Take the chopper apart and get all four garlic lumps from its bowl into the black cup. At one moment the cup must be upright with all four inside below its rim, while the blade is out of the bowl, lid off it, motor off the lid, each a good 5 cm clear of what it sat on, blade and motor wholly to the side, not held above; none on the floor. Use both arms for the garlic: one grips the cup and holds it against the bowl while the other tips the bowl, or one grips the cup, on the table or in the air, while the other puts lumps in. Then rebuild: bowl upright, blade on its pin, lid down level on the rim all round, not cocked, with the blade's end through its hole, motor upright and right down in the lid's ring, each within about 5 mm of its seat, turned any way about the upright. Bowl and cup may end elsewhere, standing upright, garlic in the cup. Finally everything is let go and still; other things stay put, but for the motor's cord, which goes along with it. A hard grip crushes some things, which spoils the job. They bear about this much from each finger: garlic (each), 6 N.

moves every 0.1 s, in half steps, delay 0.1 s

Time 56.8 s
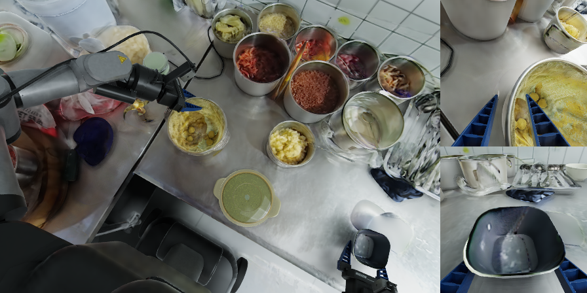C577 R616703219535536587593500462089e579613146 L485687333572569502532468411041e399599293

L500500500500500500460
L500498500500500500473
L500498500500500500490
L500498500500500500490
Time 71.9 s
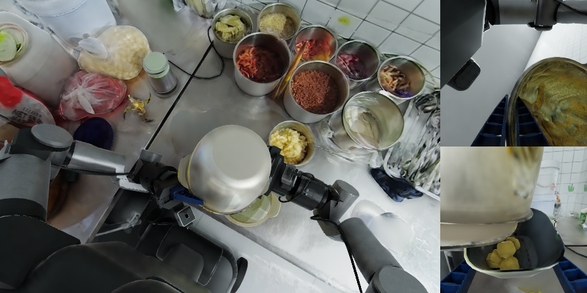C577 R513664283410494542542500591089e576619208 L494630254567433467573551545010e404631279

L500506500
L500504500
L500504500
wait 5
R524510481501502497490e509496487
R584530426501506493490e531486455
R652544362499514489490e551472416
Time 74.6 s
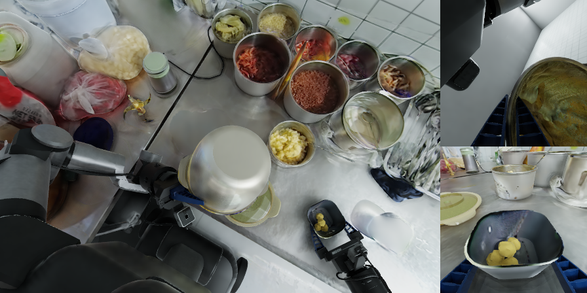C577 R587707239463534586592500539089e582624175 L495631254567434467573552545010e403631279

R502504499
R501504497
R501504497
R501504497
R501504497
hold
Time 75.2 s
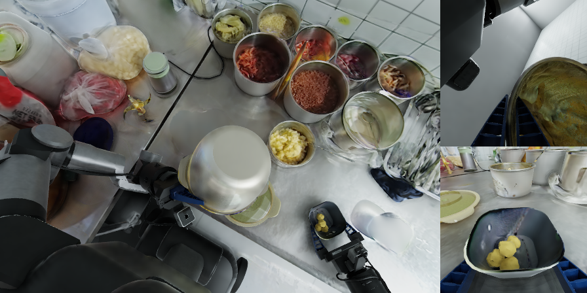C577 R587707239463535586592500539089e581624175 L495631254567434467573552545010e403631279

hold
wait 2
L503502505e501498502
L512504519497498508490e497494504
L526508538490496516490e492490506
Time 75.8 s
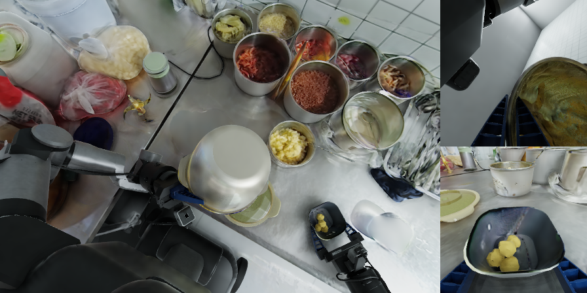C577 R587708239464535586592500539088e581624175 L496632257570436469570556544010e403630279

L535512561484494522490e490486507
L543518579479492529490e487482509
L543522597472488532490e483476511
L540526614464486534490e481472512
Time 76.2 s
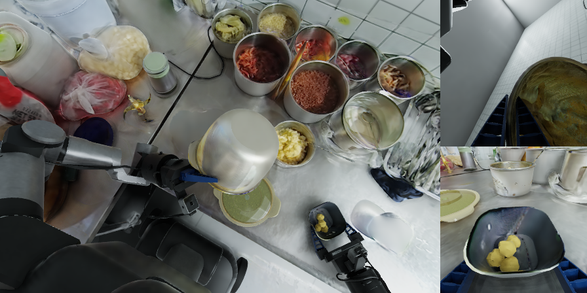C577 R587708239464535586592500539088e581624175 L504635272583446483556574538010e400627281

L535532626456488536490e480468513
L526534635449486537490e478462514
L515536640442482536490e475460513
L503538638435482531490e476458510
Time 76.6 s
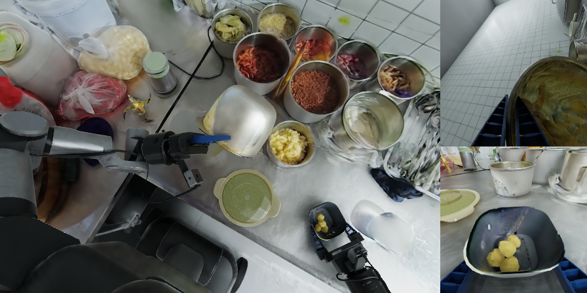C577 R587708239464535586592500539088e581624175 L510644300595470509530595508010e396620283

L491540632429480527490e478456509
L481540622425480525490e478454509
L472536604422480519490e477452507
L466532587421478513490e478452505
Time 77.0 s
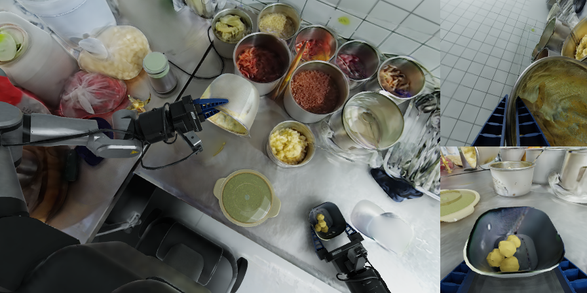C577 R587708239464535586592500539088e581624175 L506654325595500532515589457010e391611285

L462528566420478510490e479452502
L463522546419478508490e479452499
L463516528421478504490e479452499
L468508507424480501490e483454497
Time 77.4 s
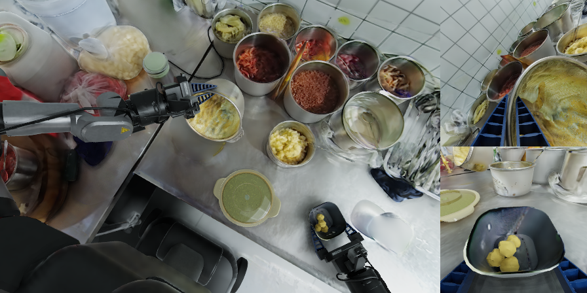C577 R587708239463535586592500539088e581624175 L498660335588528539522549416010e387602285

L471504492428482501490e484456495
L475494481433484500490e486460494
L480490474439484500490e486462494
L483490471446486500490e491464496
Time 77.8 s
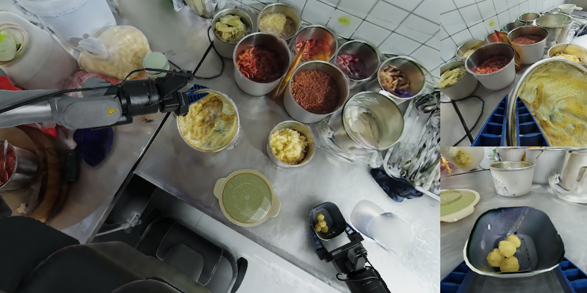C577 R587708239463535586592500539088e581624175 L493660331583546531533502406010e384594284

L485490467453490501490e491472496
L491486473464492500490e493478495
L494488479473494500490e495484496
L495494487484498499490e496490497
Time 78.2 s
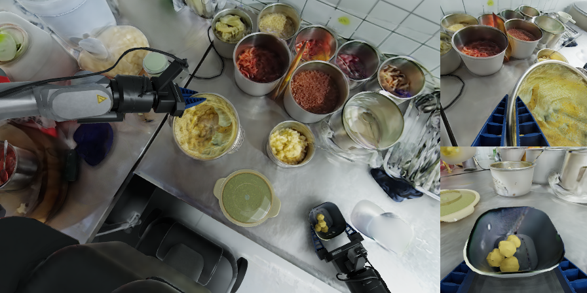C577 R587708239463535586592500539088e581624175 L491659325582554522539478411010e383589283

L496498497493498499490e499496498
L496502500
L496502500
hold
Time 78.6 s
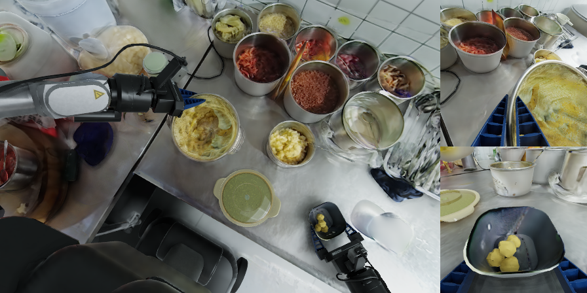C577 R587708239463535586592500539088e581624175 L491658325582554521539475411010e382588283

hold
hold
L496512505499500503490e504502503
L489534514495500507490e512512510
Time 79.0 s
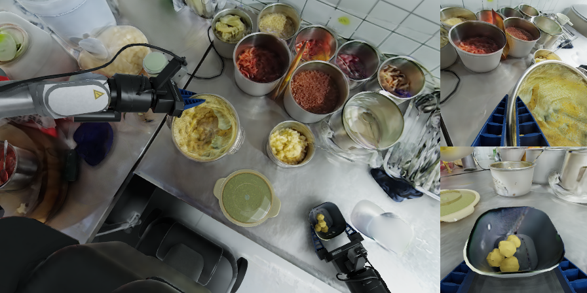C577 R587708239463535586592500539088e581624175 L489660326581555521540475412010e384589284

L483562524490502512490e522524518
L485584523488504515490e533534526
L485590523486506516490e541538528
L490584516486512512490e549538529
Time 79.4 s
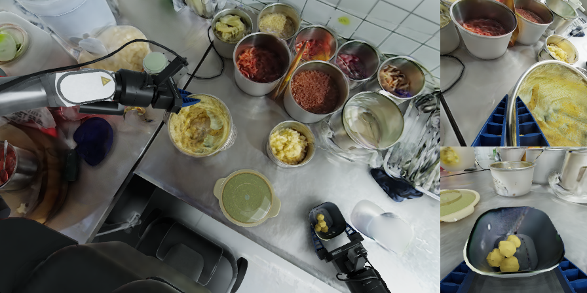C577 R587708239463535586592500539088e581624175 L485676331575565513539473412010e390594288

L497570513487512509490e552534527
L502556508489512505490e550528524
L509536504493512504490e541520519
L507522501495508503490e529512512
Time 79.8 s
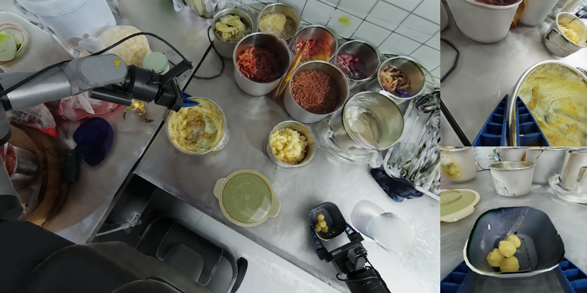C577 R587708239463535586592500539088e581624175 L484685334573568504534469411010e396598291

L506514495e513508504
L503510492
L503508489
L503510489
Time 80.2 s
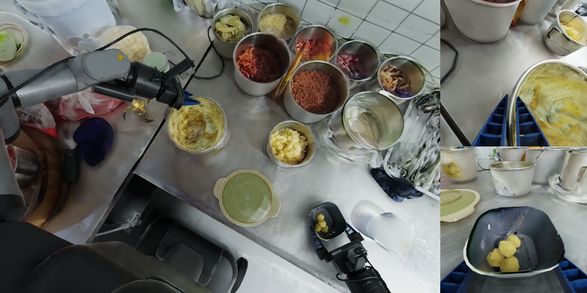C577 R587708239463535586592500539088e581624175 L484685335573569503533469411010e399599293

L502510490
L503508489
L502508490
L501506493
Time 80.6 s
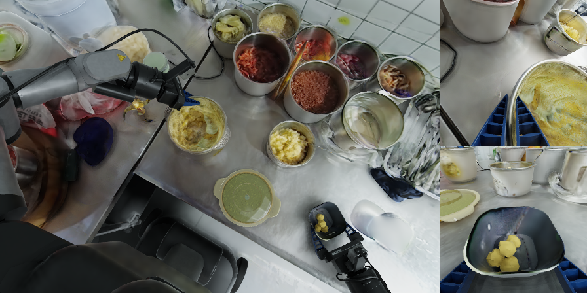C577 R587708239463535586592500539088e581624175 L485686334573569502533469411010e399599293

L499504494
hold
R500500500500500500514 L497502499500500500532
R500500500500500500513 L496500502500498500532
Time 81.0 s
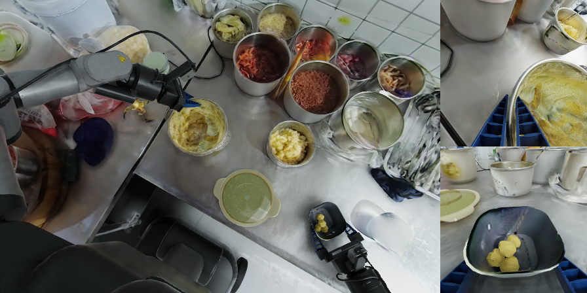C577 R587708239463535586592500539089e581624175 L485687333572569502532468411017e399600293

R500500500500500500511 L499498503500498500525
L500498504502500499506
L498498505
hold
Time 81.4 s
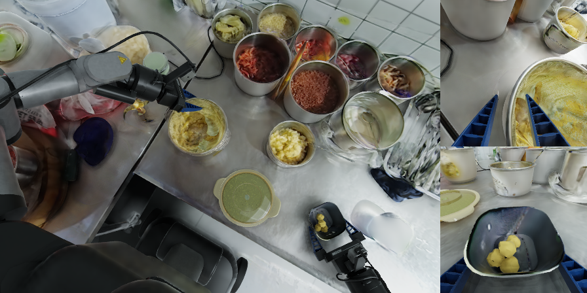C577 R587708239463535586592500539100e581624175 L485687333573569502532468411041e399600292

hold
hold
L503464505e494476501
L504390507e479426499
L499336507e468392490
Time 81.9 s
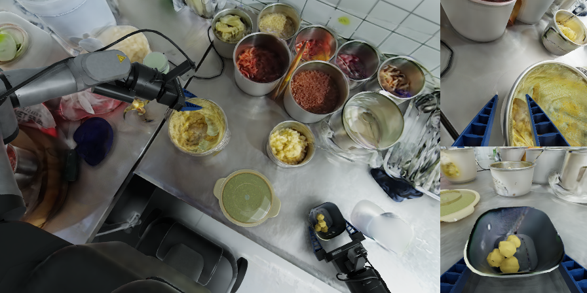C577 R587708239463535586592500539100e581624175 L485678333573569501533467412041e397595292

L496360502e472410485
L497436499e487460491
L499488498
hold
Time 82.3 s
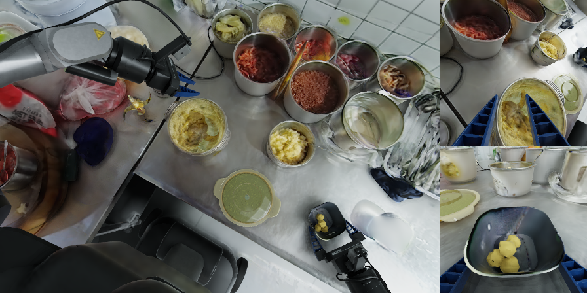C577 R587708239463535586592500539100e581624175 L485660333573569502532468411041e394583291

hold
hold
R509484478e511482490
R533448427e527452469
R553416388e534426451
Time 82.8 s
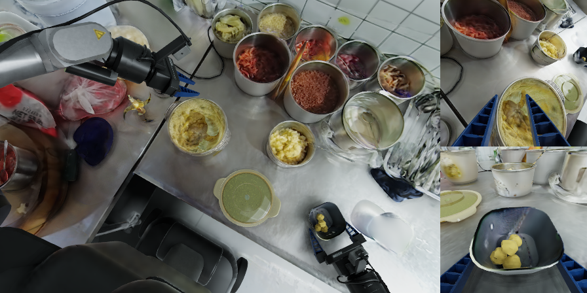C577 R589703233463534586592500539100e583621172 L485660333573569502532468411041e394583291

R548426401e526436458
R522466455e511468481
R503494487
hold
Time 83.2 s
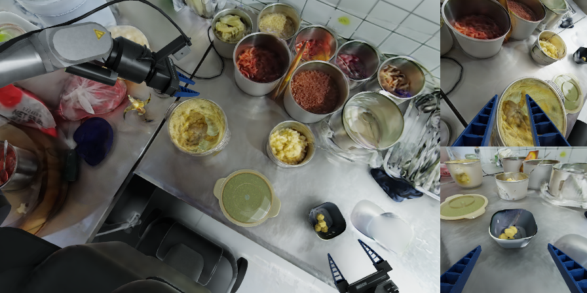C577 R595694220464535586592499539100e586613167 L485660333573569502532468411041e393583291

hold
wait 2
L486504503501500502500e494500496
L453516508507502505500e480504488
L404530518513506512500e461506477
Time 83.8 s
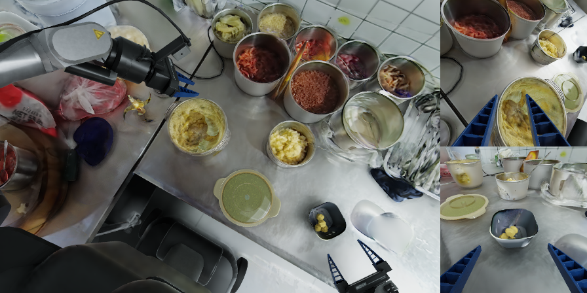C577 R595694220464535586592500539100e586613167 L482661334572570503531471409041e391583289

L361540519515510517500e451504465
L332542518518512522500e445496458
L316540508519514528500e447486453
L318530500518516531500e454478454
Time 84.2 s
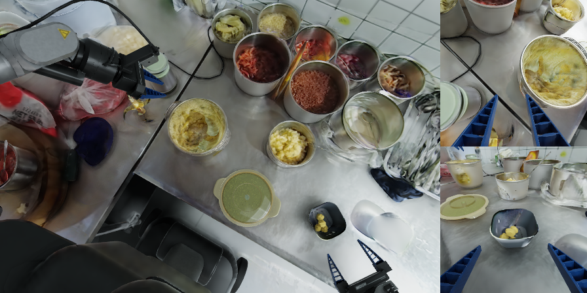C577 R595694220463535586592500539100e586613167 L450669336561579505523489403041e383582282

L337518493515516529500e465474462
L372510491510514524500e477476472
L420504493504508516500e487484484
L467502497501502506500e496494493
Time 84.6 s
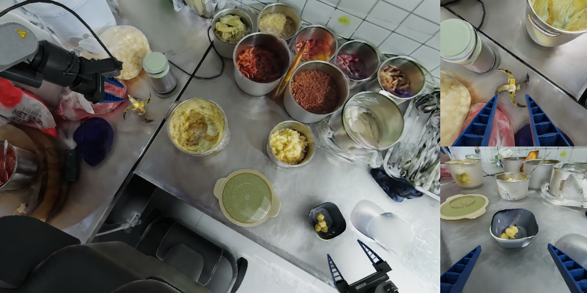C577 R595694220463535586592500539100e586613167 L424672335547588506514499401041e377578276

L489500501
hold
hold
hold
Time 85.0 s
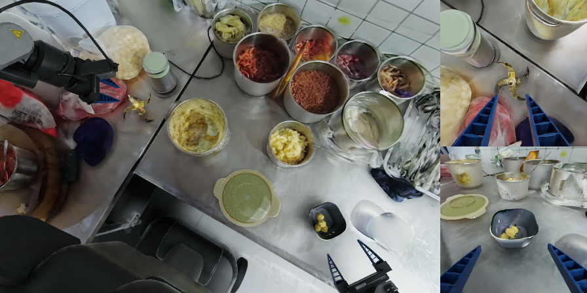C577 R595694220463535586592500539100e586613167 L423672335547588506514500401041e377580277

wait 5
L513530504e505522511
L541586510e520562530
L562602502e527574536
L544556493e517540520
L515512499
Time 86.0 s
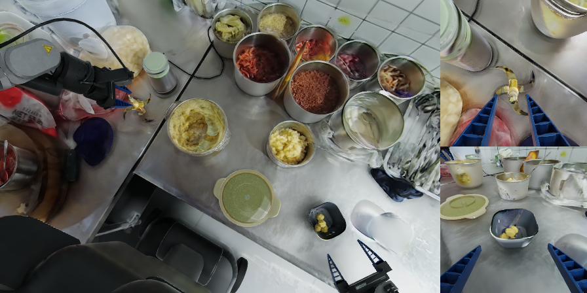C577 R595694220463535586592500539100e586613167 L429686336546588507514500401041e379587280

L506502499
L506504499
L508504498
L507504496
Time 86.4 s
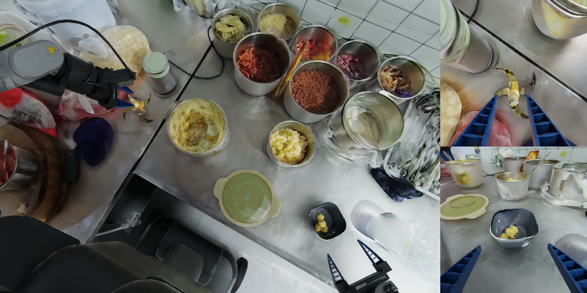C577 R595694220463535586592500539100e586613167 L430686337546588507514500401041e380588280

L505502497
L504502498
hold
hold
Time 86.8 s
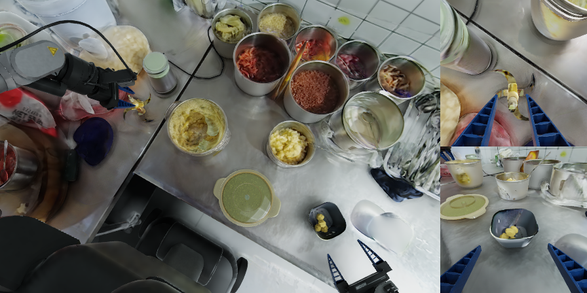C577 R595694220463535586592500539100e586613167 L430686337547588506514500401041e380588281

hold
hold
L500500500500500500460
L500500500500500500460
L500500500500500500473
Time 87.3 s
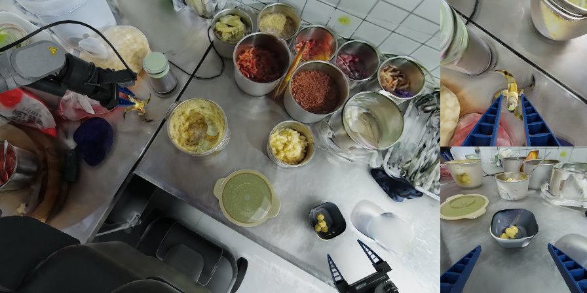C577 R595694220463535586592500539100e586613167 L430686337547588506514500401014e380588281

L500500500500500500487
L500500500500500500487
L500500500500500500487
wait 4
L505478497500502500490e496488497
L520422490496506497490e493462490
L528354481495512496490e487428480
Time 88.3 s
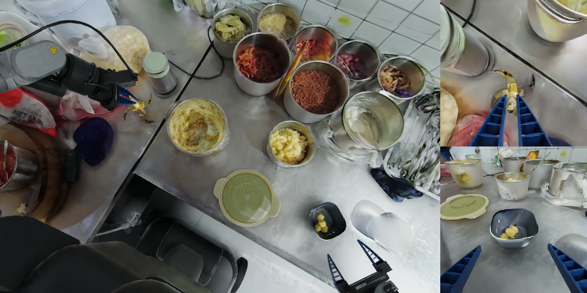C577 R595694220463535586592500539100e586613167 L433676333548588501510496401014e379582278

L528316468499518498490e485408467
L518320448501522506490e486406460
L504350442500522513490e493420461
L500404460501514511490e497450472
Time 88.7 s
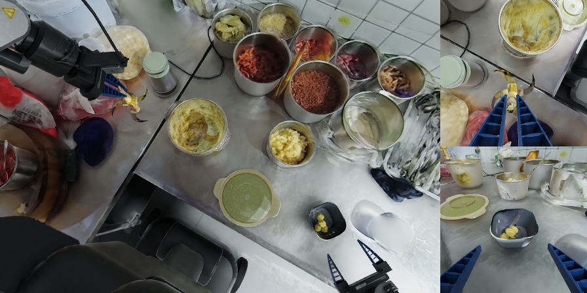C577 R595694220463535586592500539100e586613167 L437647323544589493497494400014e377570274

L498460487502506504490e497478486
L495490498
L495496503
L496496502
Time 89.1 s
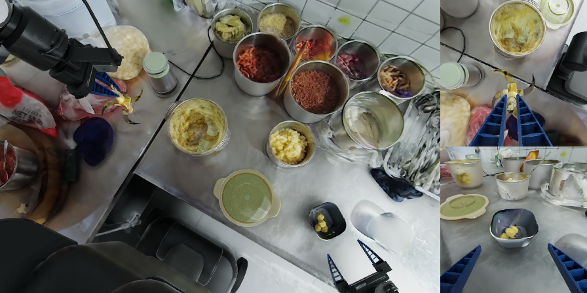C577 R595694220463535586592500539100e586613167 L437642321543590492494494400014e377565272

hold
hold
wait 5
L513504498500502500490e502504504
L546516494499510498490e510526524
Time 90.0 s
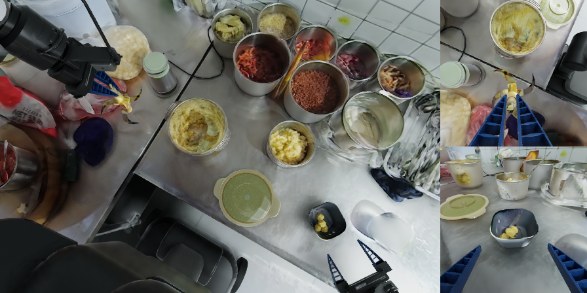C577 R595694220463535586592500539100e586613167 L436642322542590493495494400014e378567274

L594530486498520496490e524554551
L631534476497528495490e543572568
L655526470501532493490e560576575
L664516466504532491490e577572571
